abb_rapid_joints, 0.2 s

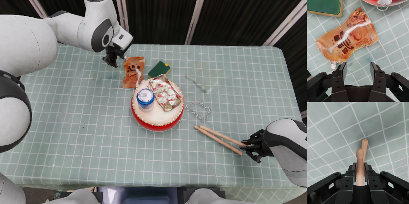R joints 0 -20 -53 -170 6 147 16, 234 -415 85, 14 34 -93, -90 44 2, 15. L joints 12 27 -25 -109 13 132 57, 613 115 128, -1 -3 -100, -85 53 0, 45. Camera 123 -38 854, 36 -1 -93, 0 -100 1
T_ROB_R: MoveAbsJ [0.2,-20.0,-53.3,-170.0,6.4,147.0,15.8], vmax, fine, tool0;
T_ROB_R: g_MoveTo 14.7;
T_ROB_L: MoveAbsJ [11.7,27.2,-25.3,-108.7,12.7,132.3,57.1], vmax, fine, tool0;
T_ROB_L: g_MoveTo 45.1;

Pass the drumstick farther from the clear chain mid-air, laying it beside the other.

T_ROB_R: MoveAbsJ [-6.6,-22.0,-50.8,-175.6,10.1,148.7,11.5], vmax, fine, tool0;
T_ROB_R: g_MoveTo 0.3;
T_ROB_L: MoveAbsJ [9.4,34.7,-24.7,-98.8,15.6,129.0,61.9], vmax, fine, tool0;
T_ROB_L: g_MoveTo 45.2;
